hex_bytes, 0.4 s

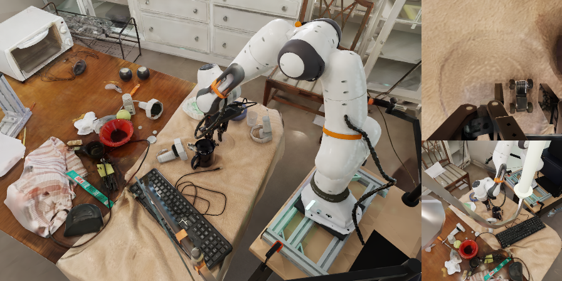R 21 1112 871, 10 96 -27, -83 -7 -55, 41. Camera 1139, 0 79 62, 100 0 0

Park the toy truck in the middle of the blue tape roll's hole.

8087FD7FF800800800FF9
